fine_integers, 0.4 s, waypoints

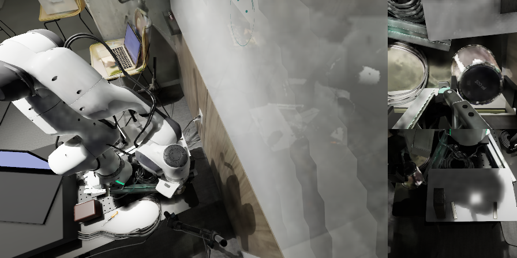R 276 -194 178, -6 2 -100, 99 -9 -6, 58. Camera 277 -404 1019, 17 47 -87, 94 -33 0
27554,-19430,17831,-22754,-20876,513,5817

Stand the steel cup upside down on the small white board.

27351,-5571,19015,-23333,-20120,1040,1872
